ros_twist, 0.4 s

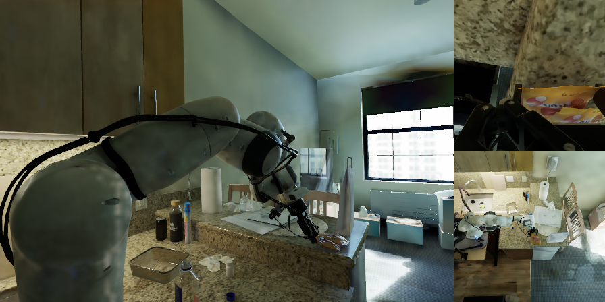R 788 -101 145, 11 -46 -88, 97 24 0, 78. Camera -120 -338 490, 81 59 1, 59 -81 -2

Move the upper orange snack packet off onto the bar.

twist: {linear: {x: -0.015, y: 0.052, z: 0.059}, angular: {x: 0.58, y: 0.17, z: -0.01}}
gripper: {position: 0.078}
